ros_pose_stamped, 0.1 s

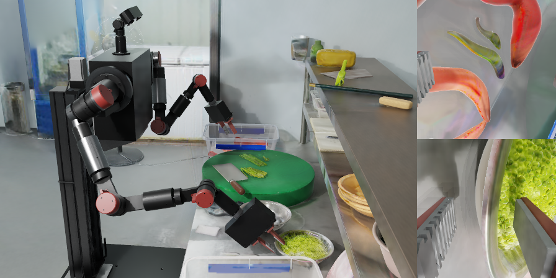R 600 -448 40, 76 1 -65, 65 0 76, 35. L 397 396 123, 53 0 -85, 50 -81 32, 70. Camera 527 -1774 875, -10 93 -34, 99 11 0
right_pose: {position: {x: 0.6001, y: -0.4484, z: 0.0399}, orientation: {x: 0.642, y: 0.643, z: 0.298, w: 0.294}}
right_gripper: {position: 0.0347}
left_pose: {position: {x: 0.3971, y: 0.3956, z: 0.1235}, orientation: {x: 0.913, y: 0.298, z: 0.264, w: 0.087}}
left_gripper: {position: 0.0700}

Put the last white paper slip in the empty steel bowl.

right_pose: {position: {x: 0.5912, y: -0.4470, z: 0.0493}, orientation: {x: 0.642, y: 0.643, z: 0.298, w: 0.294}}
right_gripper: {position: 0.0344}
left_pose: {position: {x: 0.3971, y: 0.3956, z: 0.1235}, orientation: {x: 0.913, y: 0.298, z: 0.265, w: 0.087}}
